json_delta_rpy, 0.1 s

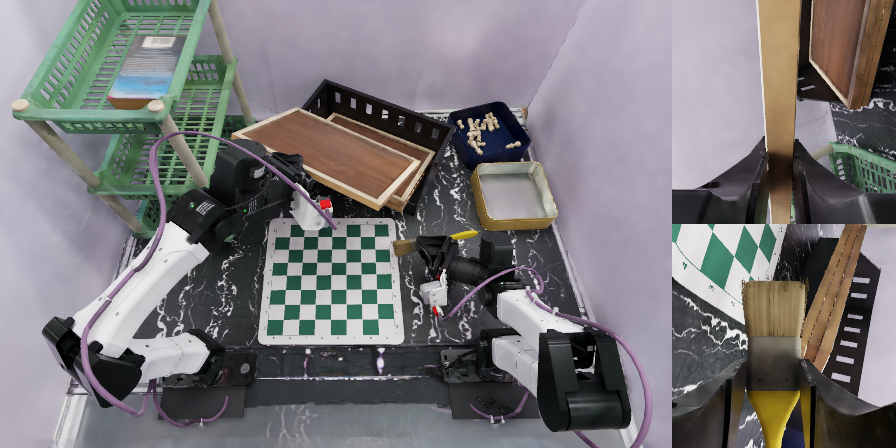R 250 -176 88, 42 84 -35, 31 23 92, 37. L 311 92 330, 63 -63 -45, -38 25 -89, 14. Camera -183 15 948, 50 1 -86, -1 -100 -2

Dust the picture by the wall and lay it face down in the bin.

{"right": {"grip": 0.00}, "left": {"position": {"x": -0.4, "y": 0.3, "z": -2.5}, "rotation": {"roll": 0.3, "pitch": 0.2, "yaw": 0.0}, "grip": 0.00}}
